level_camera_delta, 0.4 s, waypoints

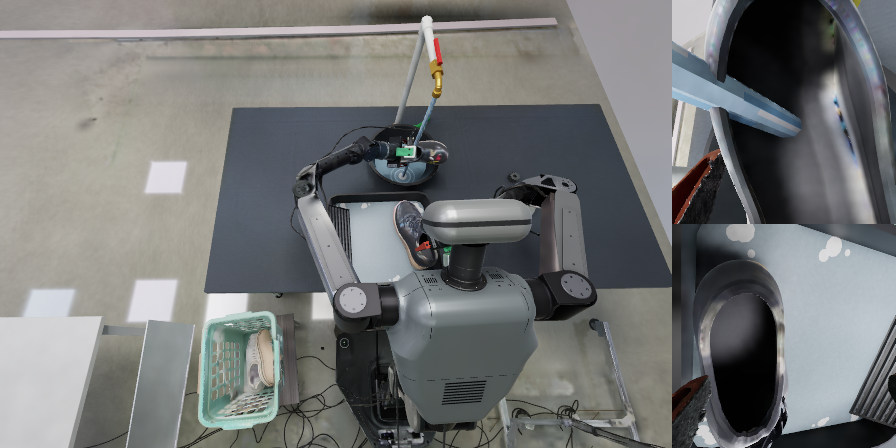R 325 993 304, -35 94 -3, -91 -34 -24, 90. L 268 979 665, 72 62 33, -5 52 -86, 73. Camera 1166, 0 93 36, 100 0 0

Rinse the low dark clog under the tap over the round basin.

R518478504496513506501 L500500500500500500459
